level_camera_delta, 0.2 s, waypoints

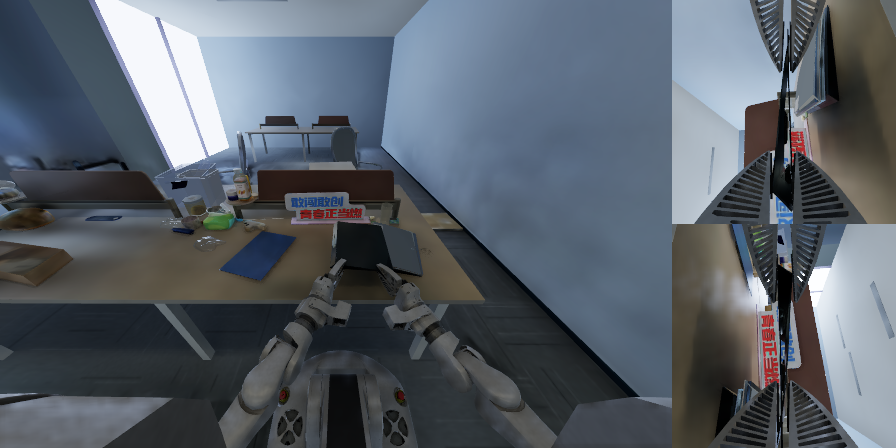R 161 516 489, -40 -2 92, 8 -100 1, 10. L 22 501 491, 41 5 91, -8 100 -2, 25. Base. Camera 636, 0 55 84, 100 0 0

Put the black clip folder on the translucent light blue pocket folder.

R545510514499504504490 L546505520500503504475 B499500501
